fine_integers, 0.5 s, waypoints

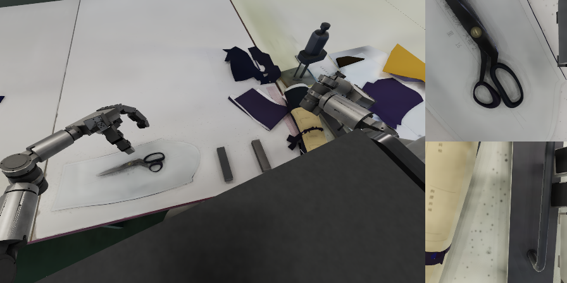R 309 -755 71, 7 40 -91, 79 53 30, 57, tips -107 -42 149, -131 -100 149, -110 -121 151, -51 -80 41, -35 -101 42. L 461 122 166, -57 -19 -80, 82 -7 -57, 124, tips -107 25 157, -173 157 137, -150 179 139, -47 84 40, -29 104 40. Base. Head -25 61. Camera 33 -24 763, 43 -20 -88, -42 -91 -1
30865,-75496,7142,-13346,-26443,-6077,5747,-10661,-4165,14900,-13127,-10021,14899,-10984,-12081,15083,-5146,-7995,4120,-3462,-10127,4178,46119,12213,16552,-19463,-19235,8283,12373,-10713,2515,15687,-17250,15663,13730,-14971,17885,13902,-4702,8384,3975,-2871,10353,3990,0,0,0,-4335,10716

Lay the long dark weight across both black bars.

26680,-74716,7612,-11732,-26847,-5984,5656,-10662,-4171,14897,-13125,-10019,14899,-10982,-12079,15083,-5168,-8010,4075,-3508,-10154,4057,46134,12176,16530,-19470,-19223,8273,12195,-10718,2575,15670,-17168,15582,13779,-14885,17795,13955,-4721,8399,3930,-2899,10375,3914,1,0,-14,-4334,10713
